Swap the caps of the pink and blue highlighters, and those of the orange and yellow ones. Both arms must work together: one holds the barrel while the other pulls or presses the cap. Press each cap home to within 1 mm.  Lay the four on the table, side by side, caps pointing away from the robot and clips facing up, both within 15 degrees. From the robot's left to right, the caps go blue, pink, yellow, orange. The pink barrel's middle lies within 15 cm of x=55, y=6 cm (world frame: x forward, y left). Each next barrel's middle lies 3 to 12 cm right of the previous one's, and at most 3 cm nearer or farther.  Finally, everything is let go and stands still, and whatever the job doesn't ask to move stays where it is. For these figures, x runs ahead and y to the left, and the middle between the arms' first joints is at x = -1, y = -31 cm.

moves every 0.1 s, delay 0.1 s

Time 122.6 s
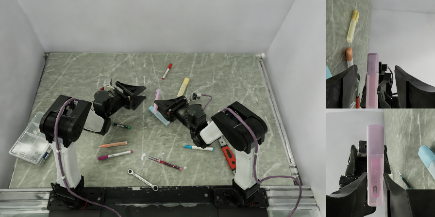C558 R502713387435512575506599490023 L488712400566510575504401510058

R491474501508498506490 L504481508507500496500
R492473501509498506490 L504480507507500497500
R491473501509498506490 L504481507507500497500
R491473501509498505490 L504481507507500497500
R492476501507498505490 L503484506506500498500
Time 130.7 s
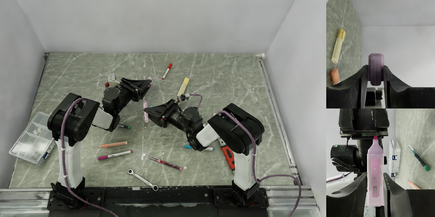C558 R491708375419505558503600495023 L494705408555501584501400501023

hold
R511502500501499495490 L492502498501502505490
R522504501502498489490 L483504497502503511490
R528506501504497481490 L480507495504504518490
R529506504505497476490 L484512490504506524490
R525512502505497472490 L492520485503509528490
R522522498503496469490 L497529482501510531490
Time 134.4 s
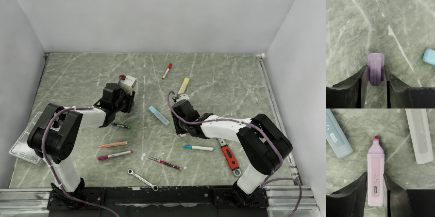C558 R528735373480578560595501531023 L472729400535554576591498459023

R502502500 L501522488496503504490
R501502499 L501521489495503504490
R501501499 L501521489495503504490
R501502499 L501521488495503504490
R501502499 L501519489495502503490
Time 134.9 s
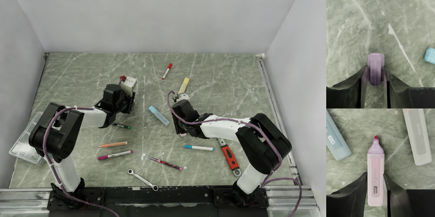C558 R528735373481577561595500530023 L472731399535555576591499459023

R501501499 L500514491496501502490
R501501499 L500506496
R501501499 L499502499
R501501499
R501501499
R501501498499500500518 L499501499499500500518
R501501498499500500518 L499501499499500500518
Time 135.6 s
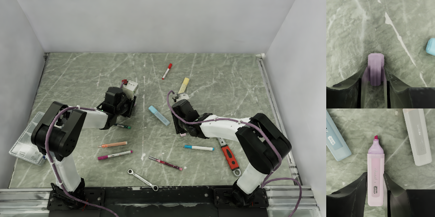C558 R528735373481577561595500530023 L472735397535558574590500457023

R501501498499500500517 L499501499500500500517
R500501498
R500502497
R500501498
R500501497
R497488501501499502505 L502485504502500499500
R494474504503499503505 L504470509505500498500
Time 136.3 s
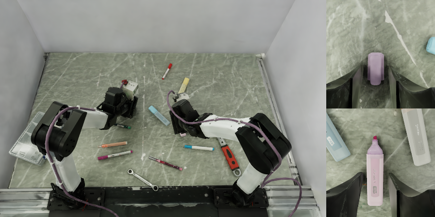C558 R528735374482577561596499529041 L472735397535558573590500457040

R490454507504497504500 L504449510506500498500
R485435512507495506500 L505428512508500497500
R473430520510489508500 L503441508505500498500
R466436523512482508500 L500466501500500500500
R463456522510477506500 L497493495496500502500
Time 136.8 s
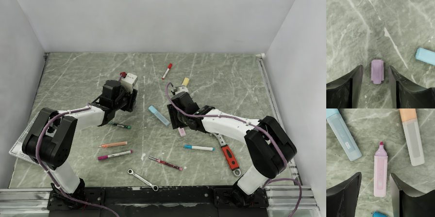C558 R524723376477576561594502533045 L473722399536554576590500457040

R463471520509474504500 L497505493494500503500
R460483521509472503500 L500499499
R460489522509472503500 L501495502
R467487520510478504500 L501492504
R474488518510483505500 L502491505
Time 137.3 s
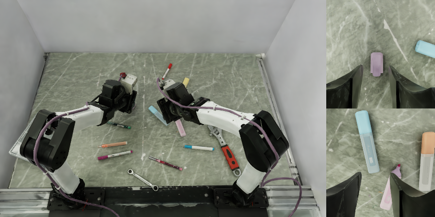C558 R514721380462576553582502557045 L472724396535560572590500457040

R479488516510488505500 L502491506
R482491516509490505500 L502491506
R484493516508492505500 L502492505
R485491515508493505500 L501496502
R486489515509494506500 L500498501
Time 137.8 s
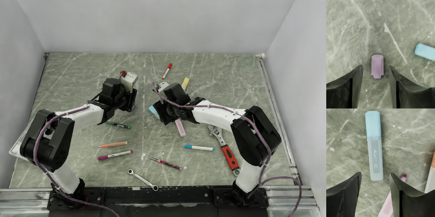C558 R511726380457577547576502565045 L472722397535559573590500457040

R486488515509494506500
R486489515508495506500
R488492513507495505500
R489492512507495505500
R489488513508496505500
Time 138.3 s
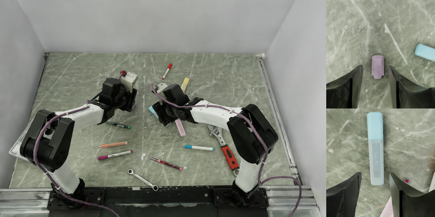C558 R510728381456577546574502568045 L472722397534559573590500457040

R489485513508496505500
R490484513508497505500
R490485512508497505500
R490484512508497505500
R491485511508497505500
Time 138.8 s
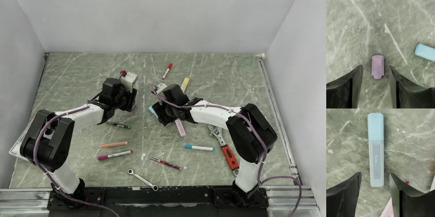C558 R509728381455576546573502569045 L472722397534559573590500457040

R493487509506498504500
R495490507504499503500
R497492504502500502500
R498494502
R499495501
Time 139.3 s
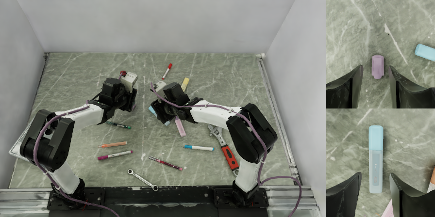C558 R507726384451573549571501570045 L472722397534559573590500457040

R499495500
R499495500
R499496500
R499496500
R499496500
R499496500
R499496500
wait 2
R501502499
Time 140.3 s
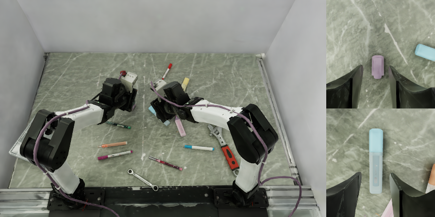C558 R507724384451571550571500570045 L472722397534559573590500457040

R502503499
R502503499
R501503499
R501503499
R500509499
R499515500
R499520500
R500525500
R501527500
R503531498
R504532496498501498500
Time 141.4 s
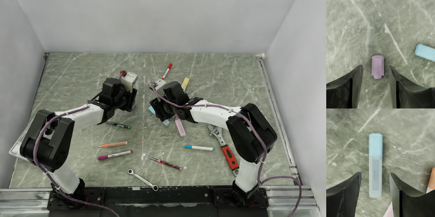C558 R505725385449570551571500570045 L472722397535559573590500457040

R504532495498501498500
R504530495498501498500
R504529496498501498500
R504529497498501498500
R505528496497501497500
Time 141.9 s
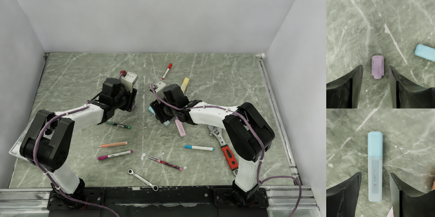C558 R505728386449569551571501570045 L472722397535559573590500457040

R505526495497501497500
R506523495497501497500
R506522495497501497500
R506522495498501497500
R506522495498501497500
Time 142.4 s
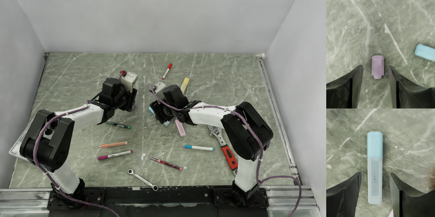C558 R505730386449569551572501570045 L472722397535559573590500457040

R506520495497501497500
R503513497
R500503500
hold
R501502499
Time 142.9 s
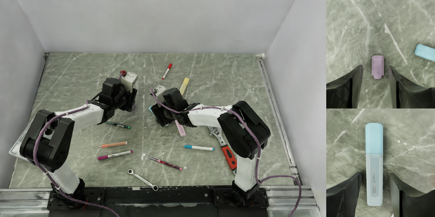C558 R506734384451571550572501570045 L472722397535559573590500457040

R501502499
R501502499
R501502499
hold
hold
R501502499
R501502499
R501502499
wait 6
R501501499500500500460
R501501499500500500460
R500501498499499500469
R500501497499499500478
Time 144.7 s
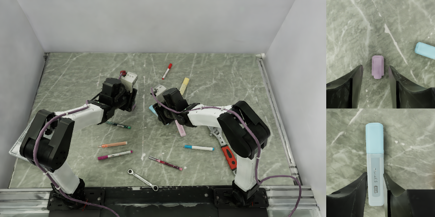C558 R507734385452571551573500569024 L472722397535559573590500457040

R500501497499499500478
R500501498499499500478
R497487501501499502490 L502498500498499494518
R494472504503499503490 L504496500497497488518
R494468505504499504490 L505495500497497486513
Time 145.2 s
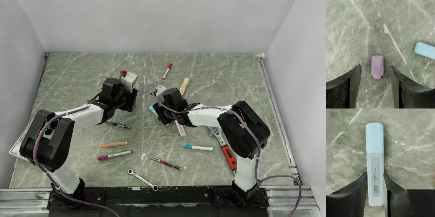C558 R507734385452571551573500569024 L473722397536559573590499457051

R493454506503501508490 L505494501497495483500
R491439508502502513490 L504494501496494481500
R489433511503502516490 L503496499495494482500
R486429515502504523490 L504498497494494480500
R488433516500506527490 L504500495493494478500
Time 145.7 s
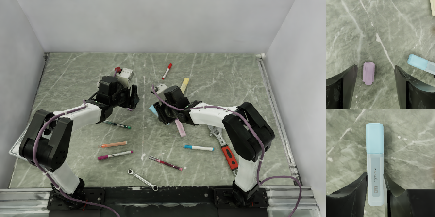C558 R507729383450572548573506568024 L475718399543552574590482460057

R490441514497507530490 L505501495492493476500
R489444512496507532490 L505500496491493474500
R487446510496507533490 L507498497491493473500
R486447509496507534490 L507499497491493473500
R487449508497506535490 L507501496491493473500
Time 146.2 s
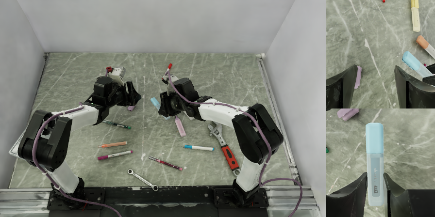C558 R507722385439564546576533556024 L477715399550544575584457468057

R487448509497506535490 L507503496490493473500
R488447510498507535490 L506504497490493473500
R487444511499507535490 L505506498489493473500
R488443511500507536490 L505507498489493473500
R489444511500507536490 L505507498489493473500
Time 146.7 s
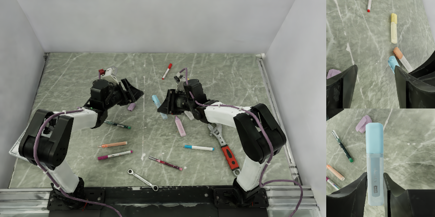C558 R506719385427551546568563538024 L481711399556532577569432477057

R490444511500507535490 L505505498490493473500
R490445512500507535490 L504504499490493473500
R491448511500506534490 L504503499491493473500
R493453510499506534490 L505502499491493473500
R494459509497507533490 L505502498490493473500
